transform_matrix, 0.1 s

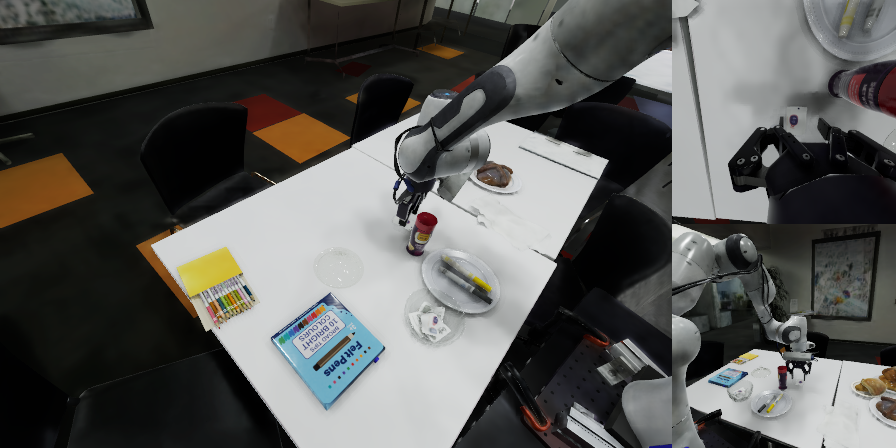R 601 -33 32, -2 0 -100, -28 96 0, 64. Camera 248 528 607, 54 -46 -71, -58 -81 8
matrix: -0.960 -0.278 -0.018 0.601 -0.278 0.960 -0.001 -0.033 0.017 0.004 -1.000 0.032; gripper: 0.064

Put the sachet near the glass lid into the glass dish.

matrix: -0.950 -0.311 -0.005 0.613 -0.311 0.950 0.000 -0.036 0.005 0.002 -1.000 0.014; gripper: 0.063
